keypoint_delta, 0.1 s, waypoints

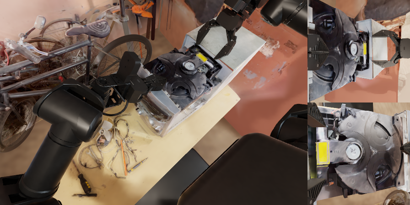R 220 507 467, -45 84 -32, -59 0 81, 99. L 32 481 309, 67 54 51, 60 2 -80, 0. Camera 816, 0 91 42, 100 0 0

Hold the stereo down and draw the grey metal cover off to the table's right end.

R494502503498500503504501497 L493514498497505499497506499
